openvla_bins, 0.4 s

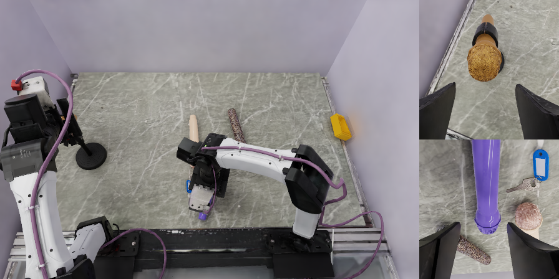R 9 121 940, -2 51 86, -97 -21 11, 57. L -401 -29 751, -34 -37 87, 92 -32 22, 71. Camera 964, 3 -51 -86

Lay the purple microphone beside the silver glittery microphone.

126 144 157 128 127 129 165 128 127 128 129 129 127 208
